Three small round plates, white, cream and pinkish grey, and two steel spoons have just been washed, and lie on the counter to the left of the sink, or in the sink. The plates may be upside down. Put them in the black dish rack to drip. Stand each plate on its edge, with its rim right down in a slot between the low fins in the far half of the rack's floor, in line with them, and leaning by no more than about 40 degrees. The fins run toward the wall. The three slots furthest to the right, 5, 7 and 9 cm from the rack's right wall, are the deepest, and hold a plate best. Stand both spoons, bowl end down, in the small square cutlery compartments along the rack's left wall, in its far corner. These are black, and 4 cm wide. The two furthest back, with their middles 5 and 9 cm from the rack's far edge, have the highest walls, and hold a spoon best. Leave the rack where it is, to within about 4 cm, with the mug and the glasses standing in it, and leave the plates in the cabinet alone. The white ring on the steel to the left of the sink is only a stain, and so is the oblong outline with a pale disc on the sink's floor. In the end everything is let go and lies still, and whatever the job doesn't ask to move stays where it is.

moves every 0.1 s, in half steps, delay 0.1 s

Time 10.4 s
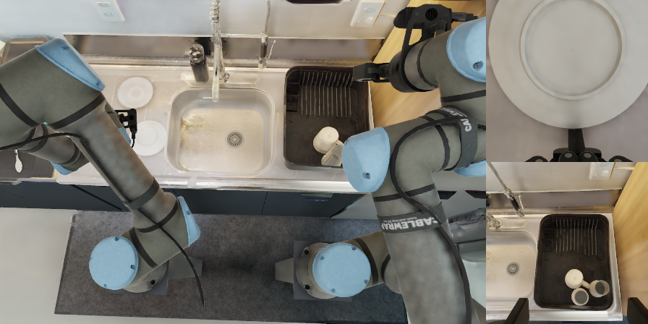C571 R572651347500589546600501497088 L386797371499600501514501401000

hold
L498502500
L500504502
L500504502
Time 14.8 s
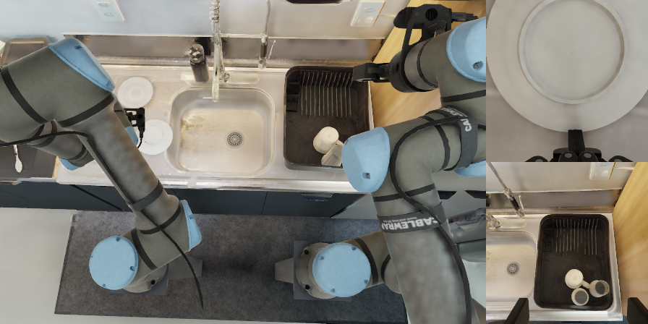C571 R572651347500589546600501497088 L392798373498600500510500401000

L510500501500504500500
L508500501
L510500501
L508500501
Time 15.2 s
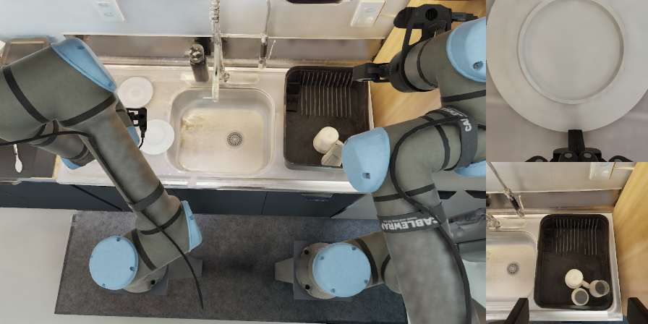C571 R572651347500589546600501497088 L394798374498600500509500400000

L508500501500502500500
L508500501
L506500499
hold
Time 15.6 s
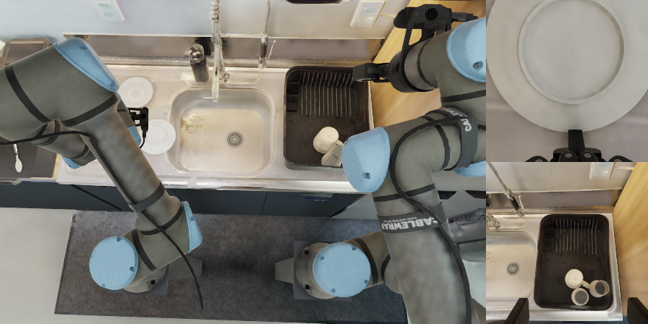C571 R572651347500589546600501497088 L395798374498600500508500400000

hold
L500500498
L496498498
L492496499
L492484499
L494472501
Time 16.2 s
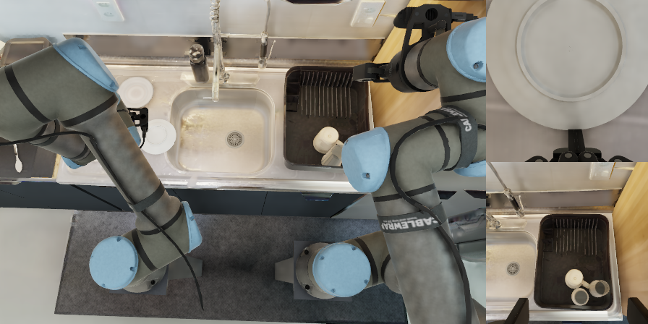C571 R572651347500589546600501497088 L395798374498600499508500400000

L498476500
L500478500
L504476500
L504466502
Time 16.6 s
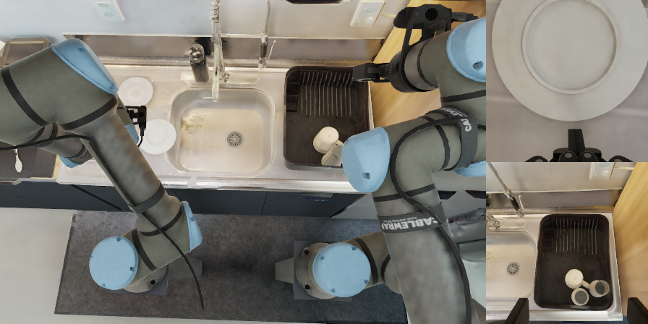C571 R572651347500589546600501497088 L395794374498600500508500400000

L506466501
L506466501
L504478500
L502490500
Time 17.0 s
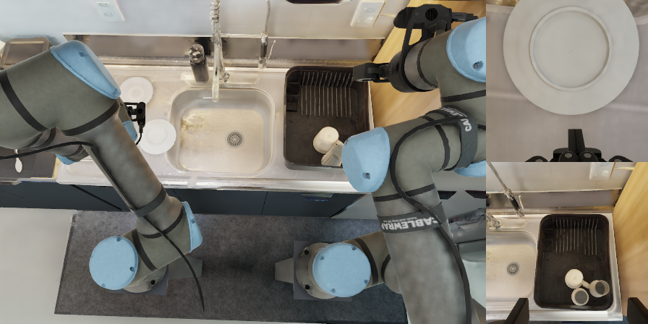C571 R572651347500589546600501497088 L395788374498600500508500400000

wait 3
L502500500498500502500
L512500497496498504500
L525500491493494509500
L537498486491488513500
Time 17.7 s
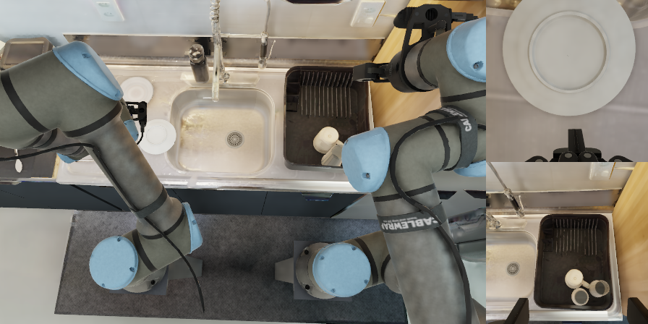C571 R572651347500589546600501497088 L397787373496600498508498400000

L546496481490484519500
L552494476491482523500
L557490473493482529500
L559484473496480533500
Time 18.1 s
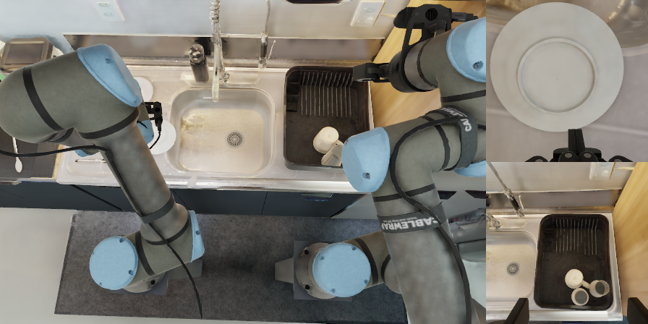C571 R572651347500589546600501497088 L405786370484598491519494402000

L561480473500480536500
L559474473505482540500
L557470473509484541500
L554464478515486541500
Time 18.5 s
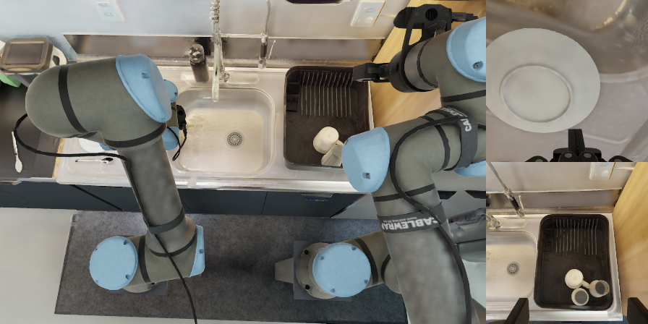C571 R572651347500589546600501497088 L416783365462592489531501405000

L552462482519486538500
L548462484522490534500
L545462487522492530500
L539466489523496525500
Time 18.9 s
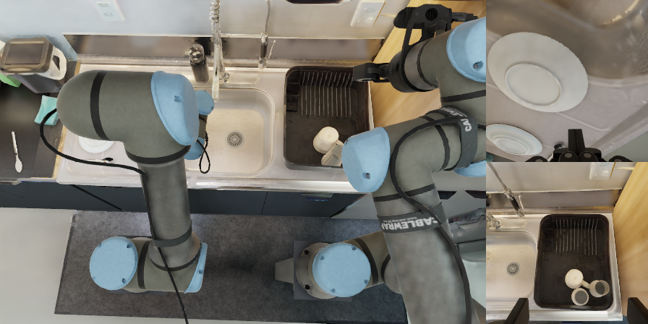C571 R572651347500589546600501497088 L426776361442582495536520409000

L533470492521498522500
L526476495516498516500
L516486496509498509500
L508494499504500504500
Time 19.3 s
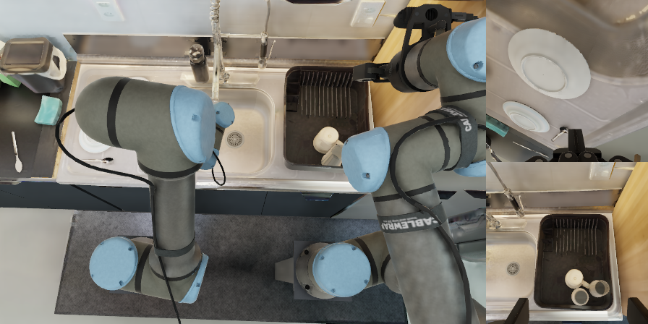C571 R572651347500589546600501497088 L432771360432574503534535413000

hold
hold
hold
hold
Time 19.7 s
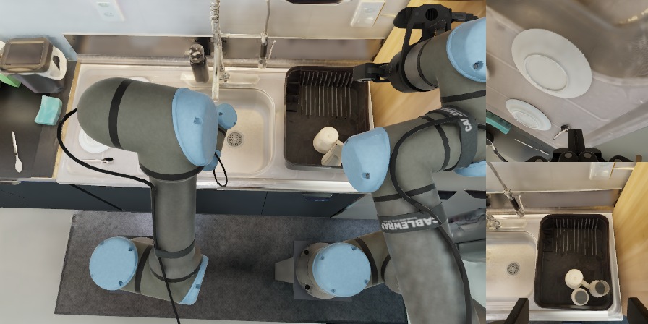C571 R572651347500589546600501497088 L432770360432573504534537414000

L500500500500498502500
L498504502502496502500
L498508504505492505500
L498512504509488507500
L501514506511484511500
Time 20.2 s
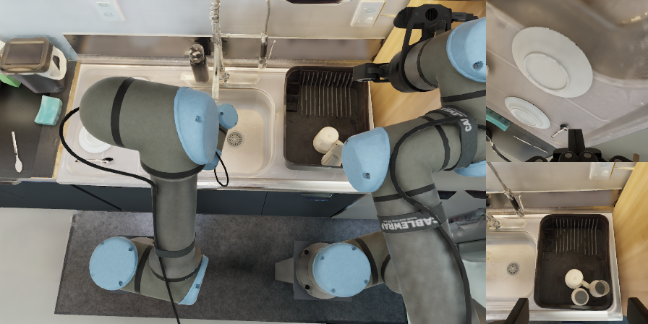C571 R572651347500589546600501497088 L432771360430571503536539415000

L501516508516482512500
L501520510518480514500
L499522510522480516500
L501524510524480517500
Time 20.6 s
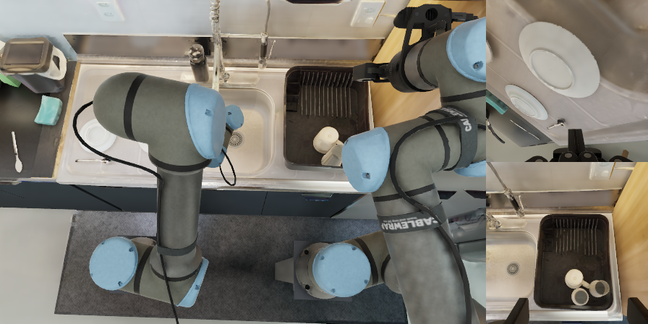C571 R572651347500589546600501497088 L432774361424565502542551425000

L503524512526480519500
L506526513529480521500
L506526515531482521500
L506528517533484520500
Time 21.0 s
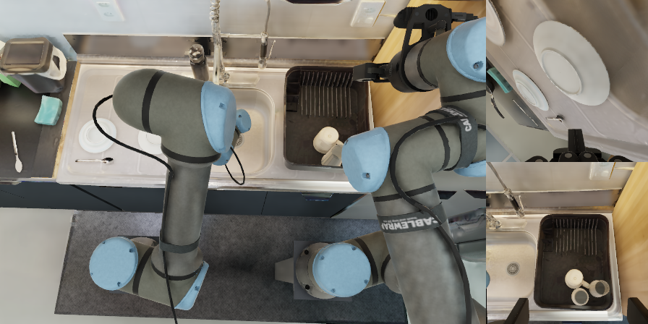C571 R572651347500589546600501497088 L433778363416555502543568440000

L508528517535488520500
L510530517535490520500
L512528517534492518500
L514528518534494516500
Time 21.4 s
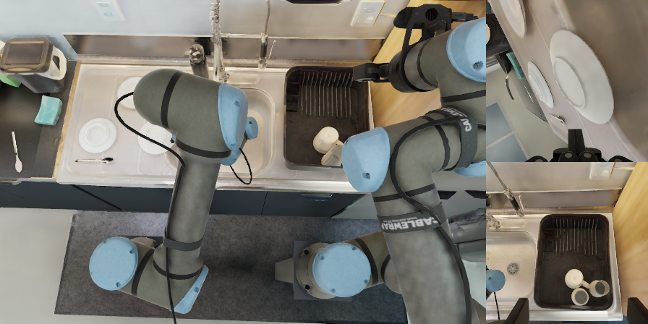C571 R572651347500589546600501497088 L434784367410543506537584460000

L514528518534496516500
L514528516532498514500
L514526514530500513500
L514522513525500509500
